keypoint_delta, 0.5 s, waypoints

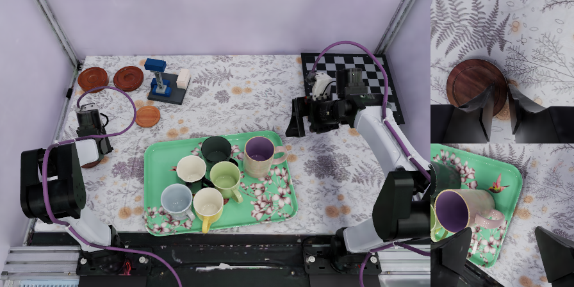R 219 787 510, -51 75 43, 85 35 40, 89. L -405 926 538, -36 73 59, 91 13 39, 17. Camera 948, -2 86 51, 100 3 0

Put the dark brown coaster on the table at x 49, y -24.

R500500500496498498504501502 L502503499491507485521512499
